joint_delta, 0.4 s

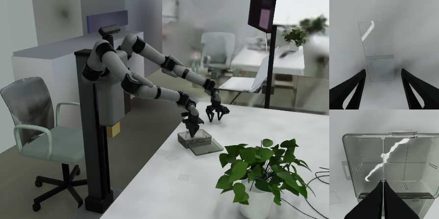R joints -57 20 -72 -76 -20 6 -70, 474 -13 58, -5 6 -100, 75 66 0, 1. L joints -49 25 -41 -42 -8 47 -60, 526 352 22, -2 0 -100, -64 -77 1, 64. Camera 904 -1660 829, -32 88 -34, 94 34 0

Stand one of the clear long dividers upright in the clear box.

R509494500513491489506499 L500500500500500500500501
